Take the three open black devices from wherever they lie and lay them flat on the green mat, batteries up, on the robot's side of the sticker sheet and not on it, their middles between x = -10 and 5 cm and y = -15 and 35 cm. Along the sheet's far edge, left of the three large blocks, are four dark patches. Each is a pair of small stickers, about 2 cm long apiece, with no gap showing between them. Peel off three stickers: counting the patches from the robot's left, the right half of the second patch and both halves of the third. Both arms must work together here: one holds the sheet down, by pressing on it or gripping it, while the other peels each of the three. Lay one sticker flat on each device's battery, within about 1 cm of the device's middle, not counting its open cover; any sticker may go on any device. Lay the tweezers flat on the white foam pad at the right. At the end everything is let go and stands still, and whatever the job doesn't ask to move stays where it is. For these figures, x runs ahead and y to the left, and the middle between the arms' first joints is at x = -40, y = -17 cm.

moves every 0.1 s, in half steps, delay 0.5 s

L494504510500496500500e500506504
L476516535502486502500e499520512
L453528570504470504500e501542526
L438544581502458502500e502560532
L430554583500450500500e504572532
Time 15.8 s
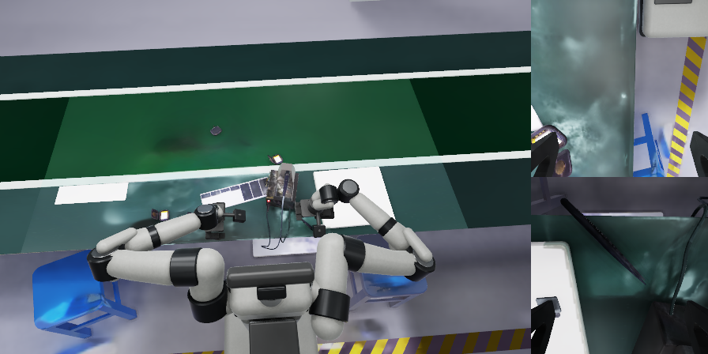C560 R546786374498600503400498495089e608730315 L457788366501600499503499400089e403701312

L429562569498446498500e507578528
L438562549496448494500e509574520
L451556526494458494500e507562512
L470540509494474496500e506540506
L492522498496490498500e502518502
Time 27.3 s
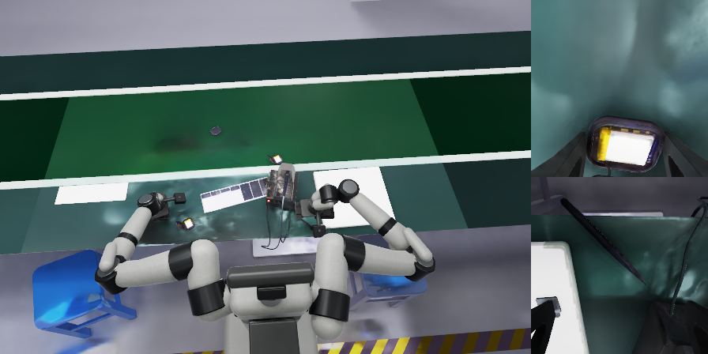C560 R546786374498600503400498495089e608730315 L397813391500600501530501405051e399723309

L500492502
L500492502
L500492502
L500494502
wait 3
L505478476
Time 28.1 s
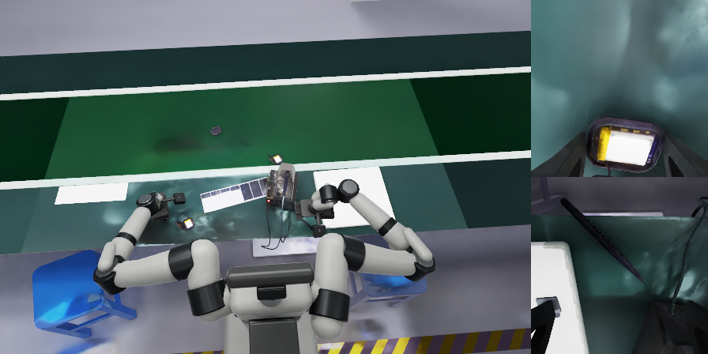C560 R546786374498600503400498495089e608730315 L397811390500600501530501405051e398721308

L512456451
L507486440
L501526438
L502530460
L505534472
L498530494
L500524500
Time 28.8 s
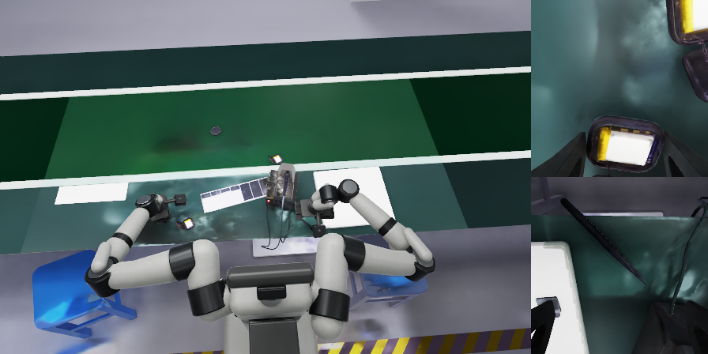C560 R546786374498600503400498495089e608730315 L399806385501600502530501405051e397714306

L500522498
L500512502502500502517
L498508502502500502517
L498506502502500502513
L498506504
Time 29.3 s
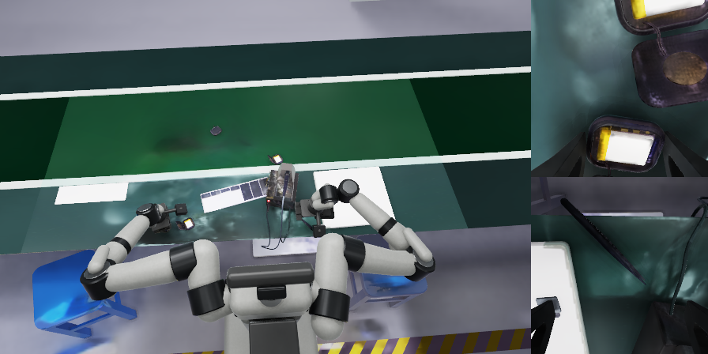C560 R546786374498600503400498495089e608730315 L400811378500600501531500405051e397711303

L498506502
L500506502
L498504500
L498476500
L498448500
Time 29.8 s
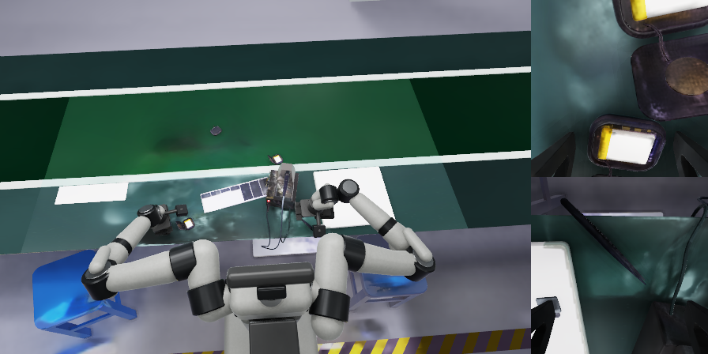C560 R546786374498600503400498495089e608730315 L400813378500600501531501405066e397712303

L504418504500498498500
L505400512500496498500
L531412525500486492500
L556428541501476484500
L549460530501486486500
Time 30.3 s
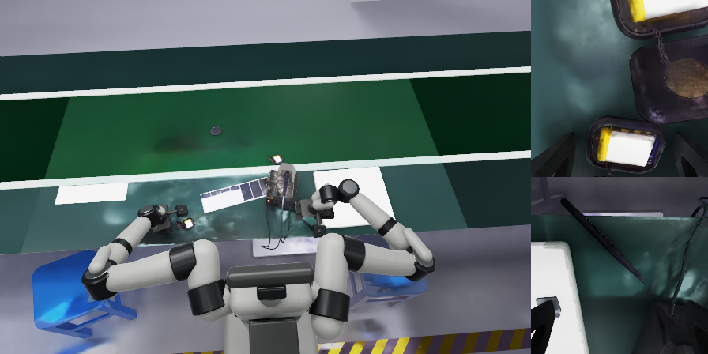C560 R546786374498600503400498495089e608730315 L400812378500600501531501405066e397712303

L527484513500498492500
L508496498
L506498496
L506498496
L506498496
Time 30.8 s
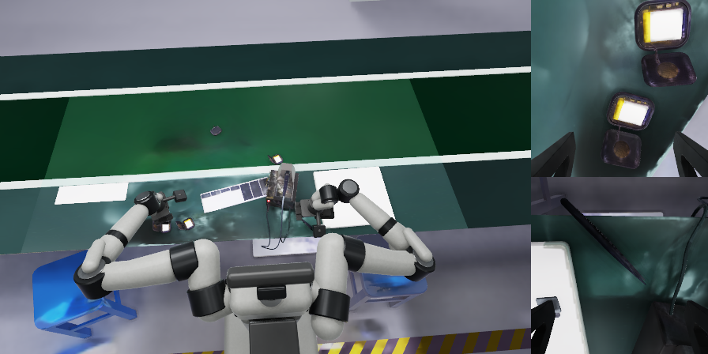C560 R546786374498600503400498495089e608730315 L405793383505600503541501409066e397703303

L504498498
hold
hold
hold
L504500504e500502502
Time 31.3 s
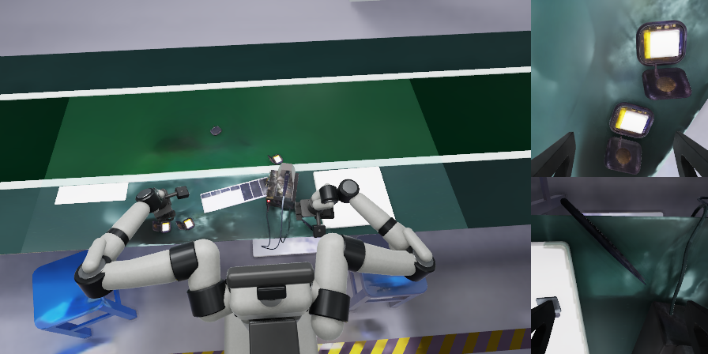C560 R546786374498600503400498495089e608730315 L407792384507600503542500409066e397703303

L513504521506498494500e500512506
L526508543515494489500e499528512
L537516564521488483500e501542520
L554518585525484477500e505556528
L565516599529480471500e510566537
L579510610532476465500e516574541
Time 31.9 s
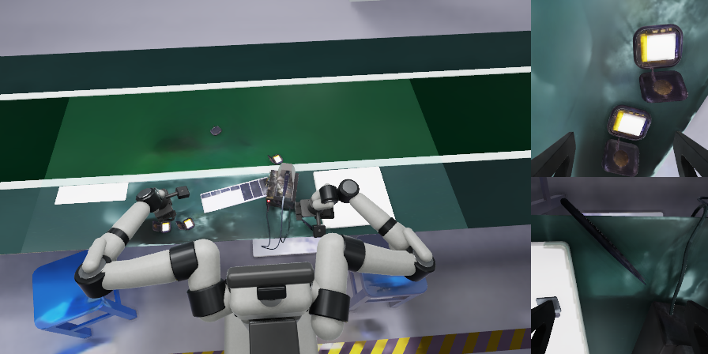C560 R546786374498600503400498495089e608730315 L409792384508600503542499409066e397704304

L585508618532470463500e526580547
L590504624530466461500e536584554
L598502621526462457500e545584558
L602494621524458455500e555580561
L603492615518456455500e567574563
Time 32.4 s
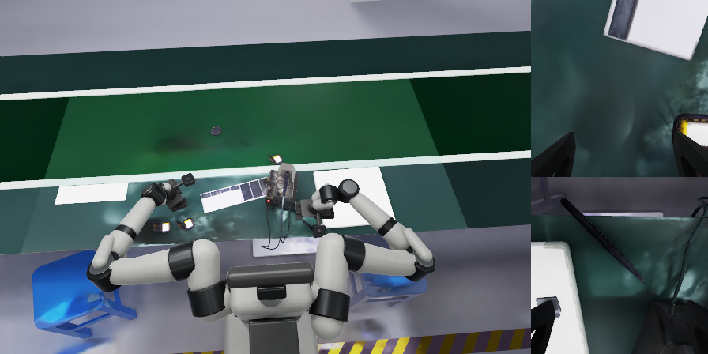C560 R546786374498600503400498495089e608730315 L420795402525594523555506417066e399716310

L607496603510456454500e577570564
L612500591502456454500e585562562
L617502576496458456500e589552558
L619506562488462459500e594540554
L620506548484466461500e594530550
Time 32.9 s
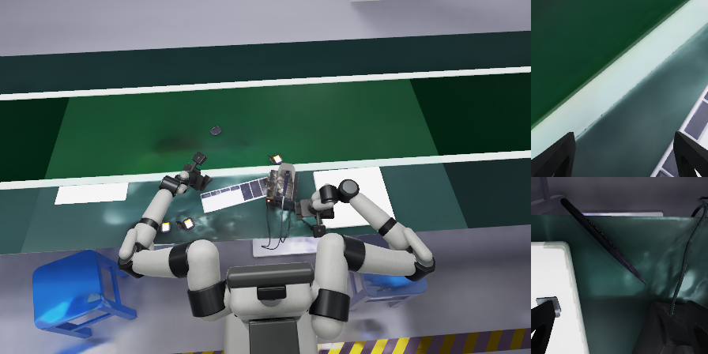C560 R546786374498600503400498495089e608730315 L442797431542573554581496441066e409735323

L623506532480470465500e590520544
L621508518477474469500e584514538
L612506509477480473500e579508532
L598502503477486477500e569502525
L580500498481488483500e555498521
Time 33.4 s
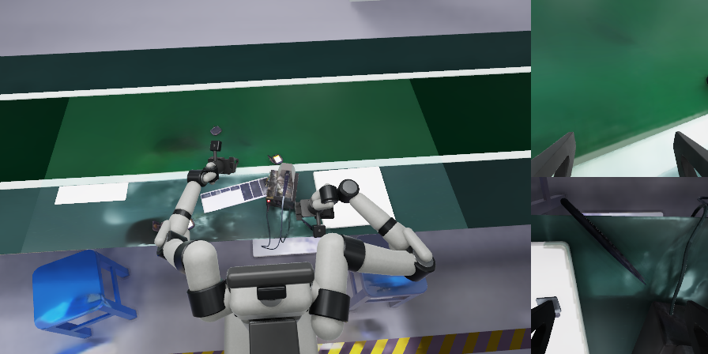C560 R546786374498600503400498495089e608730315 L469800450544559568589461475066e430749337

L562498495484492489500e539496514
L538500496490496496500e524496509
L516500497e510498504
hold
hold
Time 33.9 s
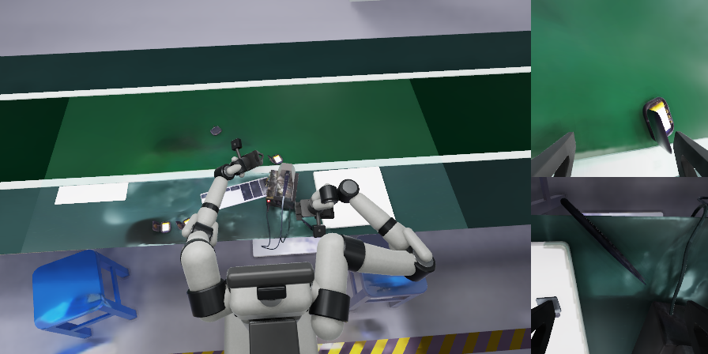C560 R546786374498600503400498495089e608730315 L496802453547560565578437502066e448752345

hold
L496502500
hold
hold
hold
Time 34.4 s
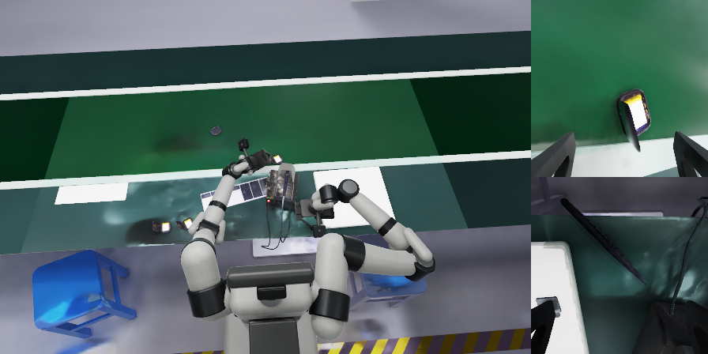C560 R546786374498600503400498495089e608730315 L503802452548562562575434507066e453751346

hold
L508508504500500500463
L516514507500498500463
L526514509502498500477
L530512509
L530510507
L526510507
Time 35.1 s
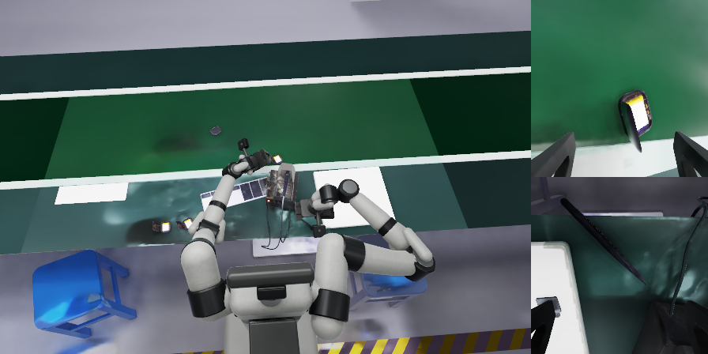C560 R546786374498600503400498495089e608730315 L502802452547562562575435508060e454751347

L522508507
L520506507
L518504509
L514502509
L508496508502500498471
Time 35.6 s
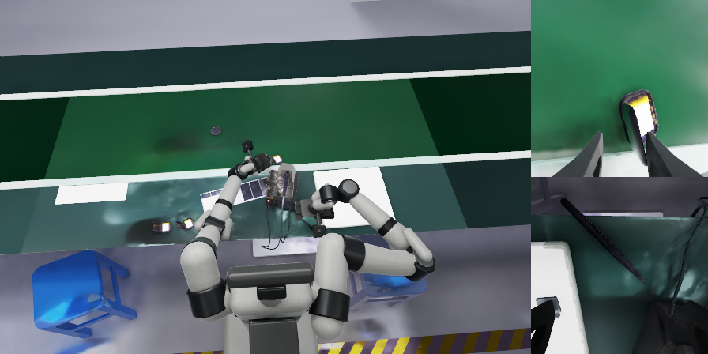C560 R546786374498600503400498495089e608730315 L507807453546563562576436510029e459749349

L506492506502500498471e500486506
L504494504502500498484e498490504
L506496500
L504498500
hold
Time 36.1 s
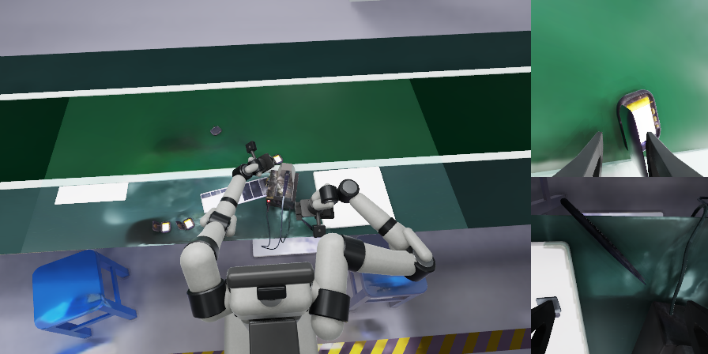C560 R546786374498600503400498495089e608730315 L510810454546563562576436510022e463746351

L500488498
L500474500
L496468500
L498472496
L496474494
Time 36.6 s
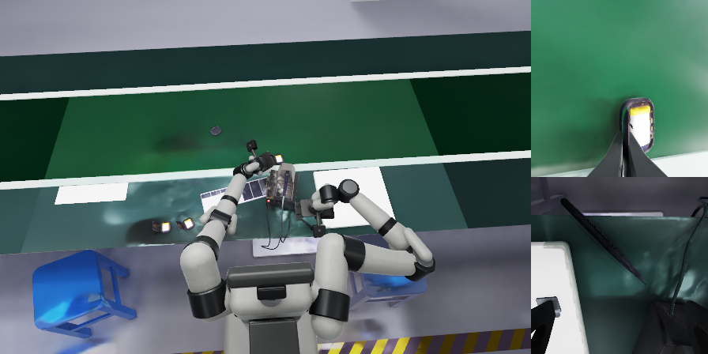C560 R546786374498600503400498495089e608730315 L511808455546562563575435510003e463744352

L496476494e480492501
L496490494e484490501
L492498500
L490500502
L494500502
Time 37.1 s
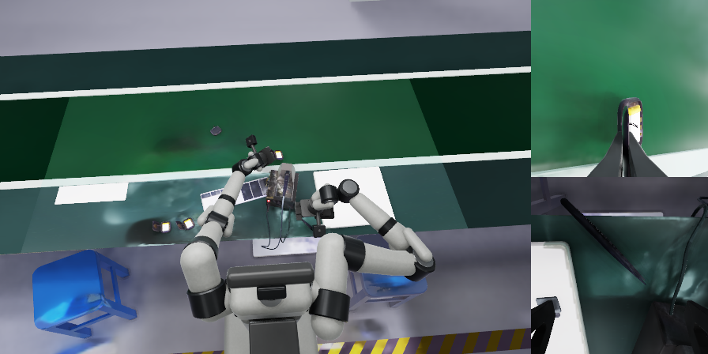C560 R546786374498600503400498495089e608730315 L511800456547561564574434509003e461745351

L494500502
L496498502
hold
hold
hold
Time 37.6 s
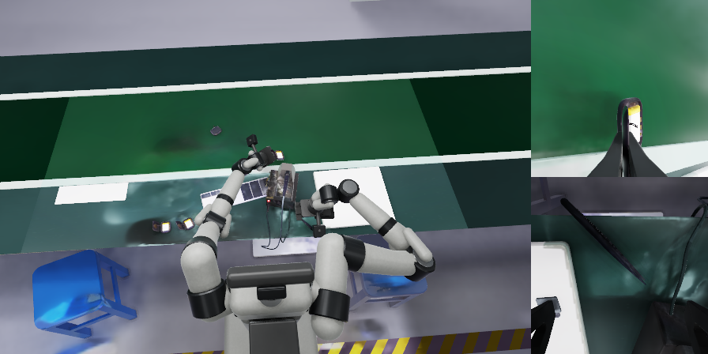C560 R546786374498600503400498495089e608730315 L512798455547562563575434508003e459745351

hold
L496498502502500502497e494500500
L488486505508502504497e484496499
L480472509514504507497e470492497
L473456511522506511497e456484496
L470446509525506513497e444476493
L468448496525510513497e434470491
L461456482523512513497e425462484
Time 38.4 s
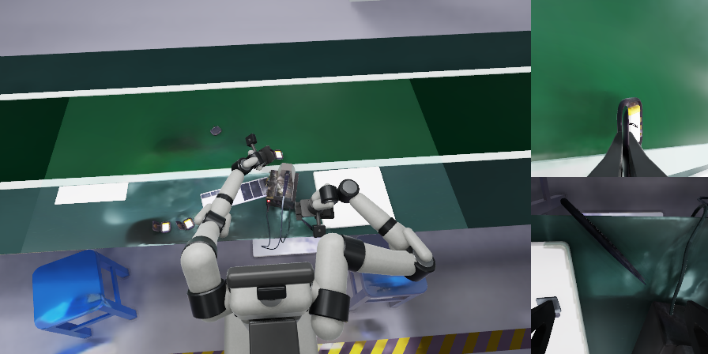C560 R546786374498600503400498495089e608730315 L510798455546562564575435509003e457744351

L456472462519512513497e417454478
L445488441515510513497e411444470
L434504423508508510497e410436462
L416518406500504508497e410430452
L399526393494498506497e415424442
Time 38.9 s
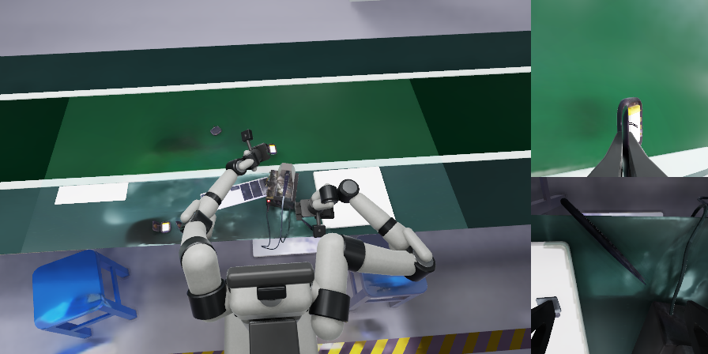C560 R546786374498600503400498495089e608730315 L504788455543554572582443494003e445739349

L386530380490490504497e421420432
L376528372486484501497e429420425
L376522368484476497497e440422419
L380514370484470495497e452426416
L392508373484468493497e464432418
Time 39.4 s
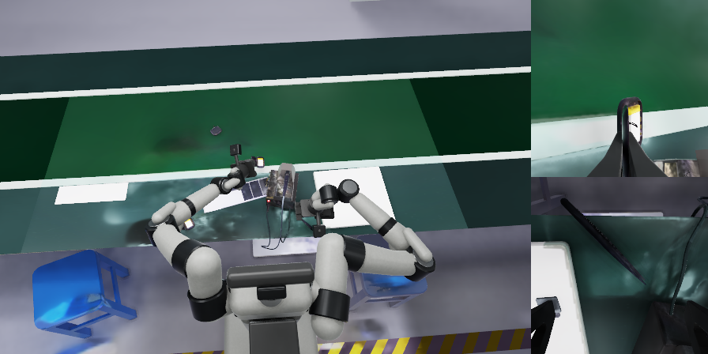C560 R546786374498600503400498495089e608730315 L489789436542554573586452485003e424725340

L407500383486468493497e474440421
L425494398488470493497e481450429
L446490417492474494497e489460441
L463492440496478494497e494472456
L482492467498488496497e497484474
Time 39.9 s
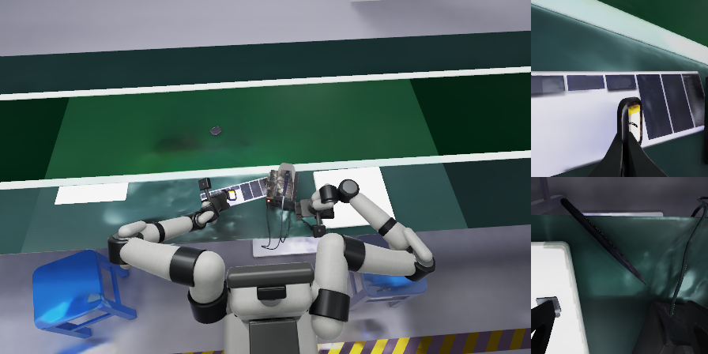C560 R546786374498600503400498495089e608730315 L459798402528565571587451510003e409707321

L499494488e499494488
L506496498
L508500498
L508502498
L508500498
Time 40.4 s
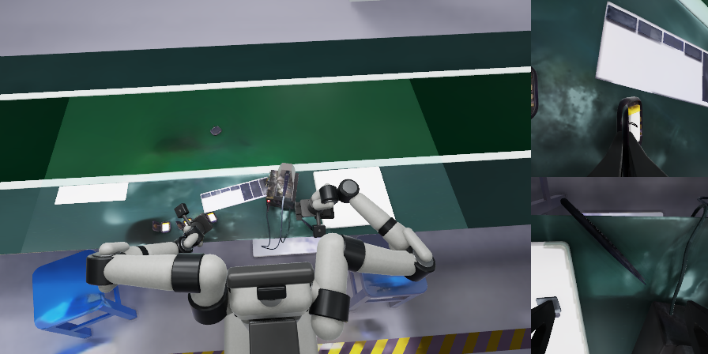C560 R546786374498600503400498495089e608730315 L442798379513571569579450536003e405696307

L508500498
L506500498
L504500500
L504498500
hold
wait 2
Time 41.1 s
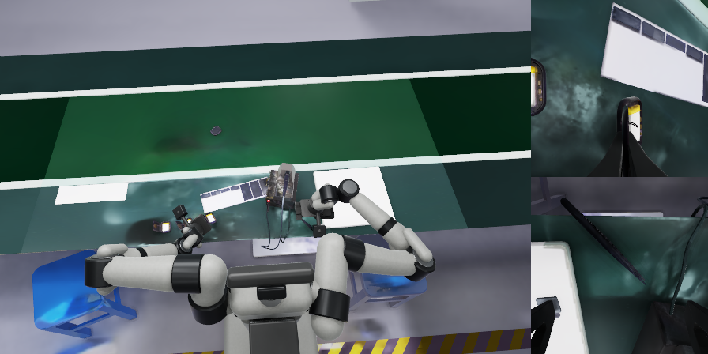C560 R546786374498600503400498495089e608730315 L442797379513571570578450537003e405695305

hold
L500520500
L498540500
L494542496
L496528498
L492518502
L494518500
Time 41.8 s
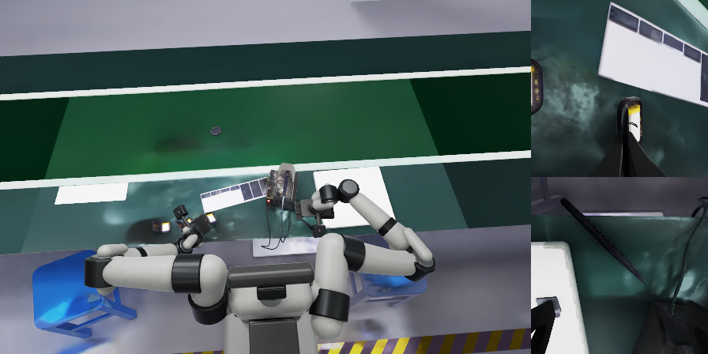C560 R546786374498600503400498495089e608730315 L442797379514570570578449536003e405696305

L496518500
L498518500
L500510502502500500527
L502504504502500500527
L502500504502500500521
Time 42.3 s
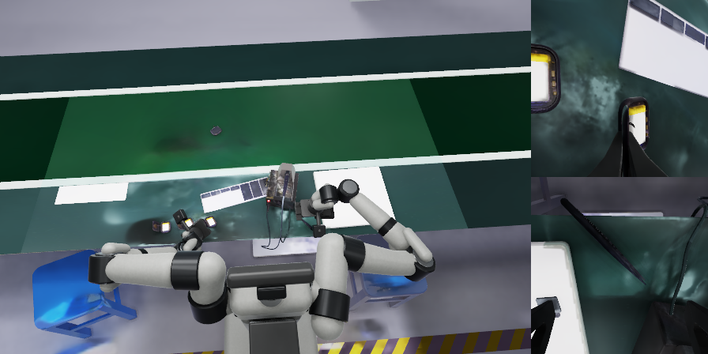C560 R546786374498600503400498495089e608730315 L440805377514571569578449536003e404700308

L502500504
L502500504
L502500504
hold
L496490490
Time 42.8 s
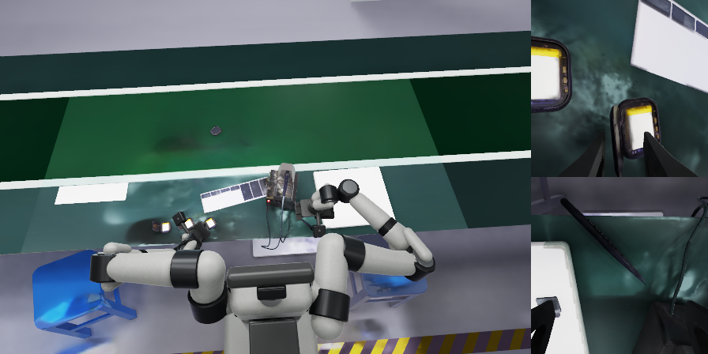C560 R546786374498600503400498495089e608730315 L439807377513571570578449536027e404701309

L495478478
L493466474
L489458481
L490440508498500500496
L493426528
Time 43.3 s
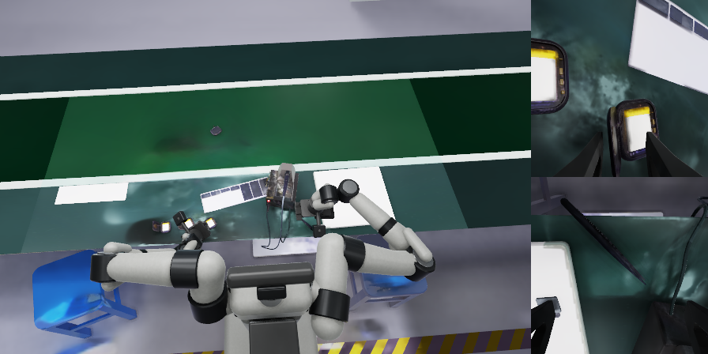C560 R546786374498600503400498495089e608730315 L440807377514570570578449536029e404701308

L489448524
L491476512
L494504492
L495508488
L497508488
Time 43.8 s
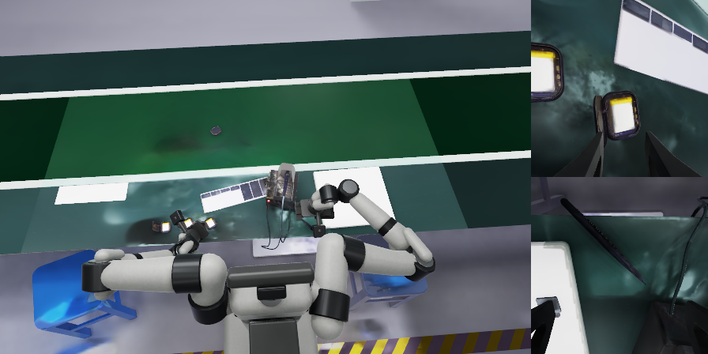C560 R546786374498600503400498495089e608730315 L440797375516570569578448535026e404694302

L497508488
L496506492
L498502496
hold
hold
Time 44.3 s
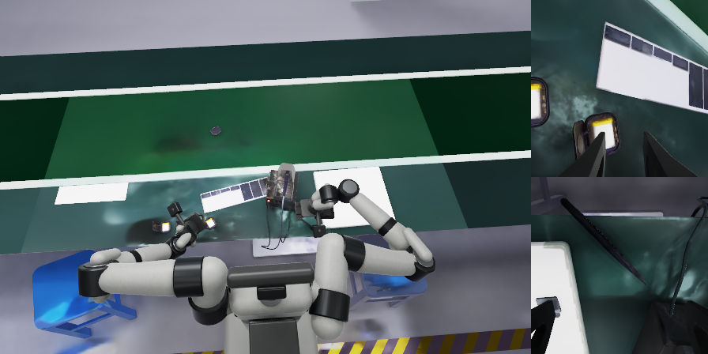C560 R546786374498600503400498495089e608730315 L439791379515568571579448533025e405691300

hold
hold
R500502502e500500500
R500504504502498500500e500498500
R498508508506498500500e500496500
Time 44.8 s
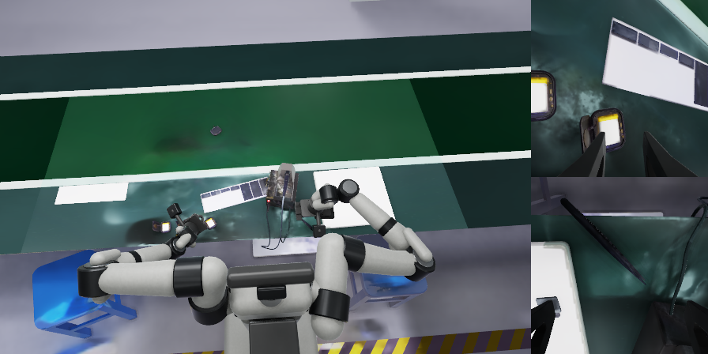C560 R546786374498600503400498495089e608730315 L438792378514570570578449535025e405691299

R497514512510496502500e502492500
R497518514510494502500e502490500
R497520514512492501500e502488502
R497520516514490501500e502486502
R501522518516488501500e502484502
R501522516516484503500e502482502
R501522512514482503500e502482502
R502522510514478501500e502482502
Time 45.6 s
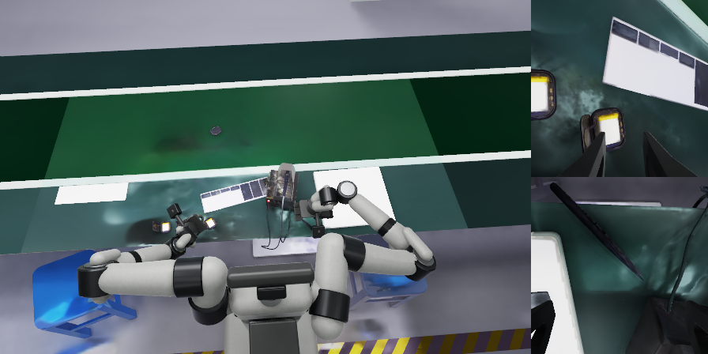C560 R545789377496599509400497492089e609729315 L438792378514570570578449535025e405691299

R504520506512476501500e502480502
R506518502510474500500e502480500
R510518500510474498500e502480500
R512520495508472498500e502480498
R513518489504472498500e502480498
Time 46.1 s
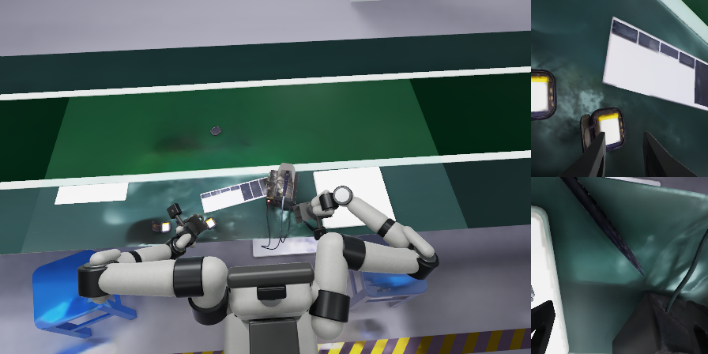C560 R544795381492597522402496479089e609726316 L438792378514570570578449535025e405691299

R513514485502472498500e502480498
R515512483502474496500e502480498
R517512481500474496500e500482496
R515510479496476496500e500484498
R515506481496478496500e500486498
